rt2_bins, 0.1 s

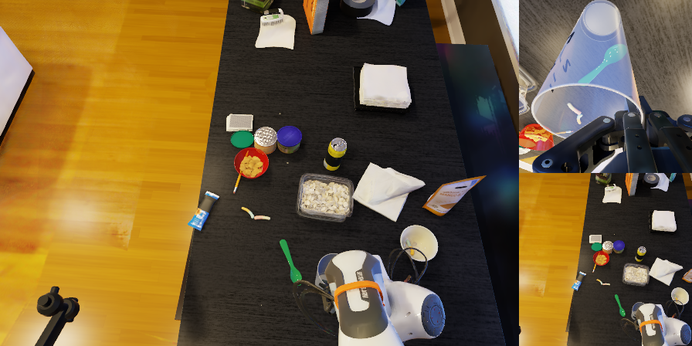R 368 8 193, 17 44 -88, -96 29 -4, 6. Camera 170 128 1137, 43 13 -89, 29 -96 0

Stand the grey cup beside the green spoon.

0 127 128 125 128 128 128 255
